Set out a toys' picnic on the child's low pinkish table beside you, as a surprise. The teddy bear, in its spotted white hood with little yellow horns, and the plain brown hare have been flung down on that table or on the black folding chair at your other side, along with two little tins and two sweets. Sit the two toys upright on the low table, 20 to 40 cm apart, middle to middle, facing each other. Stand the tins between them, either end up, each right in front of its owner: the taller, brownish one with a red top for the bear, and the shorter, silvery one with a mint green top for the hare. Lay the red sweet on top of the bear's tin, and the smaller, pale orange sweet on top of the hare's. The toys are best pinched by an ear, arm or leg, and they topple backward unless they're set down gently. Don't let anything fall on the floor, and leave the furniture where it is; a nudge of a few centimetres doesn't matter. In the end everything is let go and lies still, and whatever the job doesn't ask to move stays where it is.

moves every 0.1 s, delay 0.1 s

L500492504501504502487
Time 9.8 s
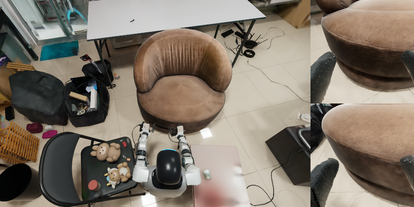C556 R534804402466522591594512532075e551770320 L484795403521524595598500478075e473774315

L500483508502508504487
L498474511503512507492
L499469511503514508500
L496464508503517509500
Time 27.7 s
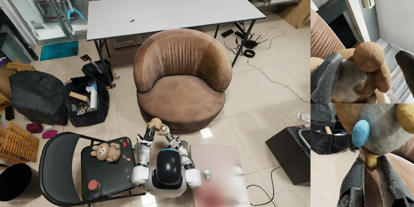C556 R516779373434494575569456558010e557779293 L493748374525446580542432440061e468778293

R509502500500499495491 L495511483
R518503501499499491491 L494512477
R527503501498498487491 L493513475
R531502501497499486491 L494512475
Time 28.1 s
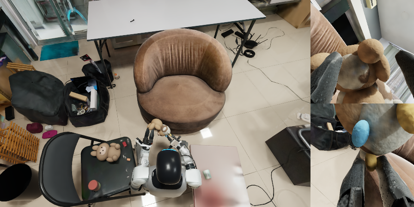C556 R519780372432500573564451559010e560778293 L490753369524447581542431442061e468777288

R534500500496498485491 L489503482505498502500
R536498499496498484491 L484494488507495504500
R537498497496498482491 L479488493509493506500
R537496496497498482491 L477487495508492506500
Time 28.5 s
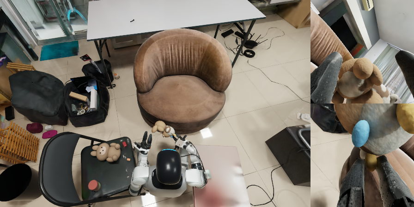C556 R530780371430517570550442564010e569775293 L486754363523443579545435439061e467776283

R536496495497497481491 L478486495508493506500
R536496495497497481491 L479486495508493505500
R535495494497498480491 L480487495508494505500
R535494495498498480491 L481489495507494504500
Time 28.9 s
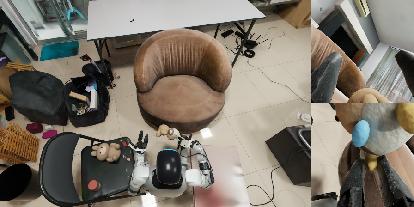C556 R541780368432537564530435569010e578770293 L480750362521437575554443438061e465776283

R535494495498498480491 L483491496506494504500
R535495495498498480491 L484492496505494504500
R535493496499498480491 L486493496504495504500
R535493497500498479491 L487494496504496503500
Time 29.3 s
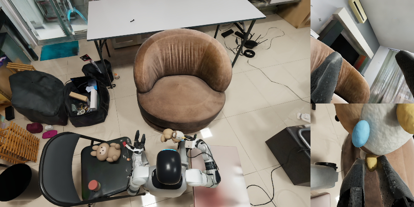C556 R551779364440555558509432573010e585763293 L475747361519433572560450437061e464776283

R536493498500498479491 L489495497504497503500
R537493499501498478491 L490496497503497503500
R539493500501498478491 L491497498502497503500
R540494501501499478491 L492497497502497502500
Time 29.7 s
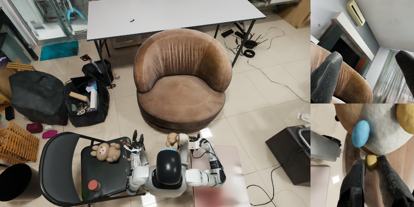C556 R561778361452570553486434574010e590756293 L472745360519430569563454437061e463775283

R540495501500499479491 L493497498502497501500
R540496501500499479491 L494498498502498501500
R540497501499500478491 L494498498
R540499502499500477491 L495499498501498502500
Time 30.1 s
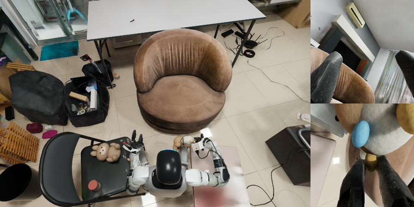C556 R571778360467581548465442574010e593750293 L470744360518429568564456437061e462775283

R541501502499501477491 L495499499
R542505500499501477491 L496499499
R542506500499502477491 L497500499
R543508500498502477491 L497499499
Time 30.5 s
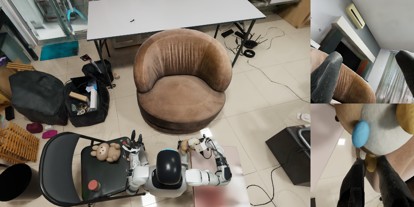C556 R582780359487589545448456573010e594746294 L469744360518429568565457438061e462775283

R543510499498502477491 L497499499
R542510499498502478491 L498499499
R532504501500502484491
R529505501500502485491
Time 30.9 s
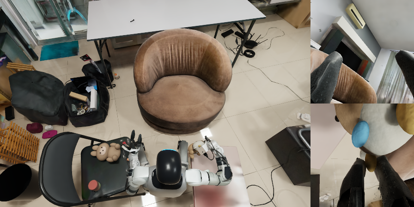C556 R592786357507591540437473573010e595744294 L469744359518429568566458438061e462775283

R527504502501502486491
R528504502501502485491
R523501503501502489491
R520501503501502490491
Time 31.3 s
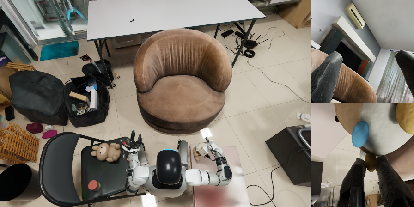C556 R597789356519590539432484571010e595744294 L469744359518429568566458438061e462775283

R518500504502502492491
R517501503502502491491
R517500504502502492491
R517500504502501491491
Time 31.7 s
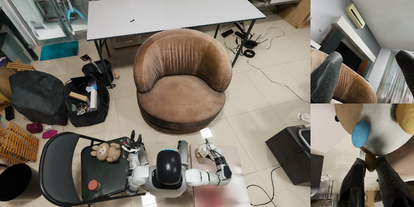C556 R599792356526589538429491570010e594745294 L469744359518429568566458438061e462775283

R517499504502501492491
R516498503502502493491
R514495503502503496491
R513493504503504497491
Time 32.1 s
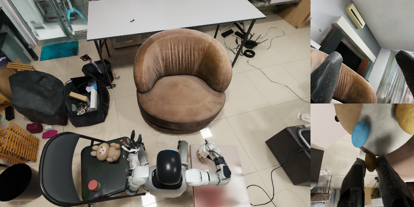C556 R601794356530587538426496567010e594746295 L469744359518429568566458438061e462775283

R512493504503504498491
R513493503503505498491
R512493503503505498491
R510492503503504498491
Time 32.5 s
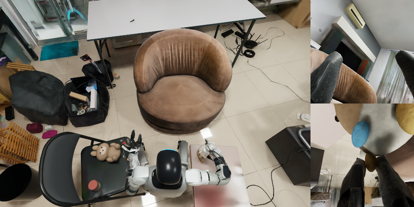C556 R602794356531587538427496568010e594746295 L469744359518429568566458438061e462775283

R507495501501502498491
R505498500
R503499500
hold
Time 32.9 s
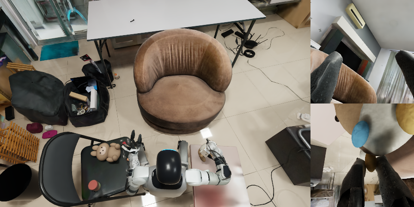C556 R604792357533586539429496570010e594746295 L469744359518429568566458438061e462775283

hold
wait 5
R500508500
R500514499501500501491
R500515499
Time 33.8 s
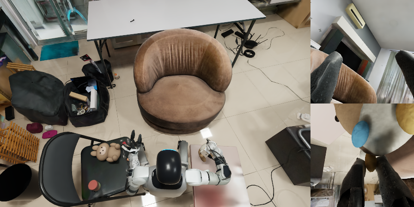C556 R604793357533586539428496570010e594746295 L469744359518429568566458438061e462775283

R499513499
R499513499
R499513499
R500511499
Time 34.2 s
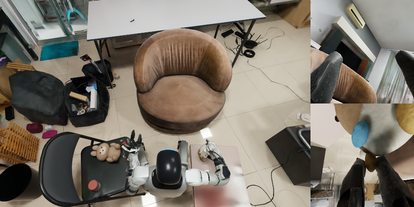C556 R604797357533585540428495570010e593748295 L469744359518429568566458438061e462775283

R499510499
R499510500
R498508500
R499507500
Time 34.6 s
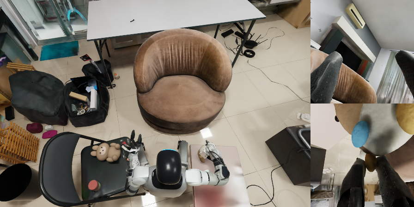C556 R604800357533586540428496570010e593749295 L469744359518429568566458438061e462775283

R498505500
R498505500500501501531
R498503500500501501531
R498503500500500501524
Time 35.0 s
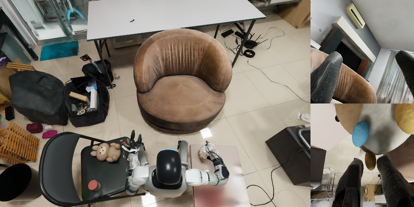C556 R604801357533585540429495570025e593750295 L469744359518429568566458438061e462775283

R498503499500500501505
R498503499
R499502499
R499502498
